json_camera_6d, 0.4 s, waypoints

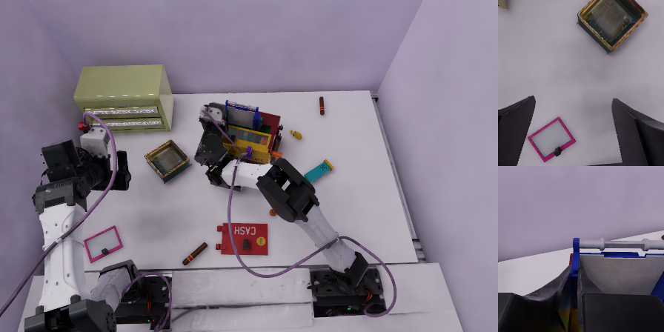R -78 -173 991, 26 -90 35, 96 23 -14, 7. L -373 22 844, 6 -30 95, 100 8 -3, 86. Camera 958, 1 -51 -86
{"right": {"position": [-0.078, -0.173, 0.991], "rotation": [-0.046, -0.379, -0.924, 0.964, 0.227, -0.141], "gripper": 0.007}, "left": {"position": [-0.373, 0.022, 0.844], "rotation": [0.064, -0.952, -0.300, 0.996, 0.078, -0.034], "gripper": 0.086}}

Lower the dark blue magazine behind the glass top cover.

{"right": {"position": [-0.078, -0.174, 0.988], "rotation": [-0.067, -0.395, -0.916, 0.963, 0.214, -0.163], "gripper": 0.022}, "left": {"position": [-0.373, 0.022, 0.844], "rotation": [0.064, -0.952, -0.298, 0.996, 0.078, -0.035], "gripper": 0.086}}
